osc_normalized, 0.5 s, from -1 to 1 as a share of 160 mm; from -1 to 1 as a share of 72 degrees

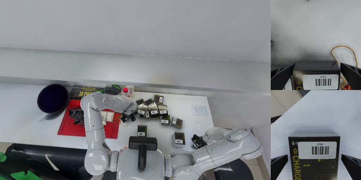R 213 -466 37, 0 0 -100, 61 80 0, 90. L 385 105 33, 1 0 -100, -64 77 -1, 88. Camera -94 30 1226, 55 3 -84, 8 -100 1

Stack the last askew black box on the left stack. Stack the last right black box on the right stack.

[0.002, -0.002, -0.037, 0.004, 0.000, -0.002, 0.24, 0.011, 0.011, -0.003, 0.000, 0.000, -0.003, 0.24]
